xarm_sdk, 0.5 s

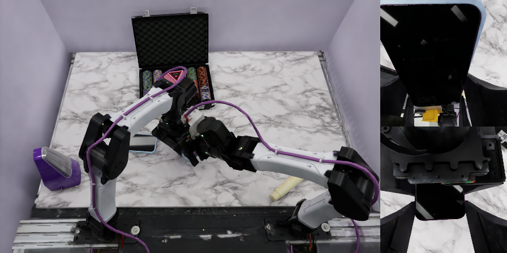R 245 26 123, 55 56 -61, 73 -69 2, 72. L 266 50 90, -9 -10 -99, 75 -67 0, 75. Camera -162 45 954, 50 -1 -87, -2 -100 0
right.set_servo_cartesian([244.8, 26.1, 123.3, 177.7, -52.1, 48.5])
right.set_gripper_position(704)
left.set_servo_cartesian([265.8, 49.6, 90.5, 180.0, 7.5, 48.2])
left.set_gripper_position(739)

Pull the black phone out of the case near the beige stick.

right.set_servo_cartesian([245.3, 30.5, 125.5, 178.1, -51.1, 48.2])
right.set_gripper_position(554)
left.set_servo_cartesian([265.4, 52.5, 86.2, 181.0, 6.6, 48.4])
left.set_gripper_position(638)
